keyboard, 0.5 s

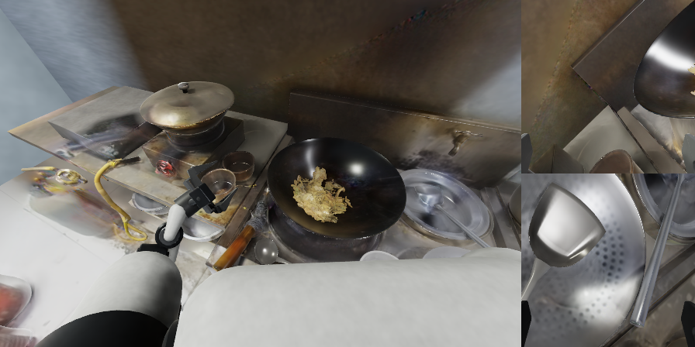R 539 450 70, 14 78 60, 67 -53 53, 89. L -111 392 357, 69 -5 72, 56 67 -49, 89. Base. Camera 678, -2 73 68, 100 3 0

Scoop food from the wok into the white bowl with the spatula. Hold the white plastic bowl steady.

R> d2 f20 s22 k2 e9 j9 L> d74 r6 w8 k10 e6 l7 x1
